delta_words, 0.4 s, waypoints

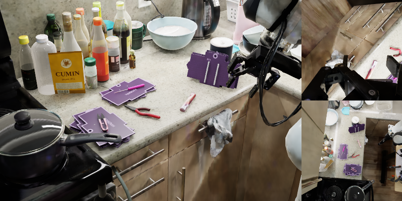R 257 607 1014, -42 91 8, -91 -42 3, 72. Camera 764, 0 54 84, 100 0 0

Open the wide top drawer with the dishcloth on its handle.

R left 16 down 72 away 37 tipnear 2 cw 16 tipleft 16 close 12
